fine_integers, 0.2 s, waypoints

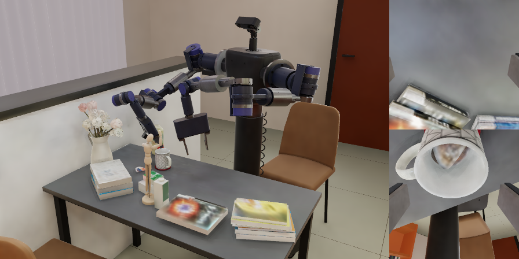R 467 -140 147, -45 8 -89, -17 -99 0, 70. L 410 144 196, -17 11 -98, -90 39 20, 89. Camera 1327 1480 891, -53 -78 -34, -83 56 0
46658,-14012,14673,-30060,2595,7236,6988,40974,14418,19638,16652,-25537,-2795,8947

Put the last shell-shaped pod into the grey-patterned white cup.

48291,-14213,13663,-30565,3656,5776,7018,41300,14474,19839,16690,-25511,-2733,8996
